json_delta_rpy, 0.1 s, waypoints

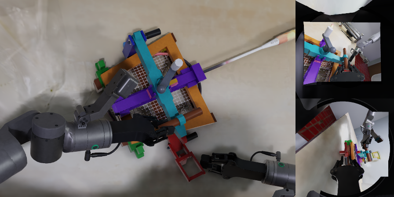R 228 -90 47, 18 94 -28, 40 19 90, 23. L 295 23 131, 16 -95 -28, -65 -32 69, 17. Camera 178 198 848, 24 -18 -96, 1 -98 18

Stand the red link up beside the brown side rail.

{"right": {"position": {"x": 2.3, "y": 6.8, "z": -2.1}, "rotation": {"roll": -0.5, "pitch": -0.5, "yaw": -0.1}, "grip": 0.33}, "left": {"position": {"x": 3.2, "y": 1.1, "z": 0.8}, "rotation": {"roll": 0.5, "pitch": -1.0, "yaw": 0.3}, "grip": 0.03}}
